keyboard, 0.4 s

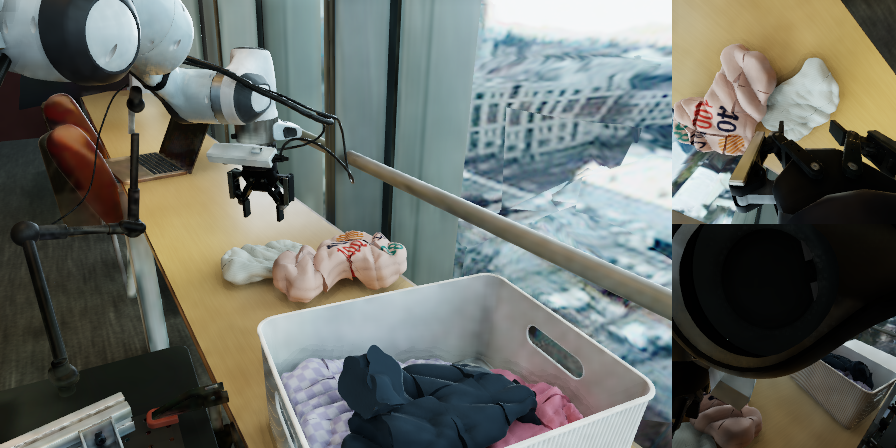R -158 404 995, 1 100 2, -95 1 33, 76. Camera 527, 0 39 92, 100 0 0

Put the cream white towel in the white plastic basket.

> a1 f53 s5 k1 x1
